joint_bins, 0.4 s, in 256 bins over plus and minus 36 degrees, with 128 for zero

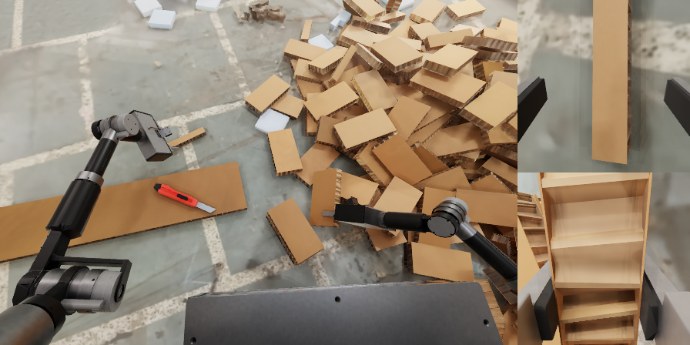R joints 109 -70 -130 -84 46 55 37, 393 -104 93, 29 53 -80, -7 -82 -57, 26. L joints -117 -85 98 -51 -24 52 69, 699 419 66, 43 -24 -87, -84 -45 -29, 62. Camera 230 137 822, 40 -4 -92, -5 -100 2

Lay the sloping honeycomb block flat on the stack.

129 131 132 115 127 139 134 62 128 128 128 128 128 128 128 188
